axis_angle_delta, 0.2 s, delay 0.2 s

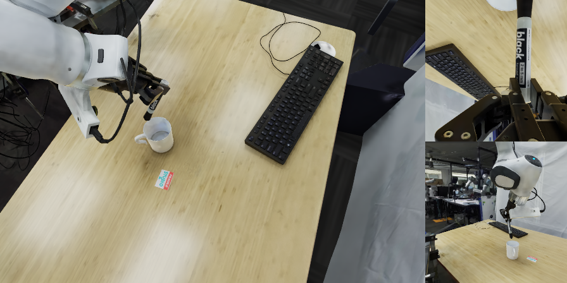R 576 68 215, 14 60 -78, -97 24 1, 17. Camera 911 -143 705, -29 34 -90, 75 66 1

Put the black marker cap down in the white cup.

position: 2.0 0.9 -1.3; rotation: 0.84 -0.26 -0.48 5.0; gripper: 0.0
